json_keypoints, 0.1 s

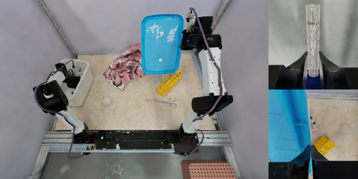R 463 -290 351, 81 8 -59, 7 -100 -4, 2. L 373 451 43, 37 -7 -93, -20 -98 -1, 19. Camera -107 -23 859, 48 3 -87, 0 -100 -3
{"right": {"points": [366.6, -299.5, 421.4, 462.4, -279.0, 351.4, 464.0, -300.8, 350.5]}, "left": {"points": [329.1, 458.5, 153.9, 369.2, 431.5, 42.3, 376.9, 469.7, 42.7]}}

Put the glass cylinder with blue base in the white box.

{"right": {"points": [366.6, -299.6, 421.5, 462.5, -279.9, 351.4, 463.9, -299.9, 350.5]}, "left": {"points": [330.0, 456.3, 140.0, 368.5, 438.2, 27.3, 372.6, 457.8, 27.4]}}
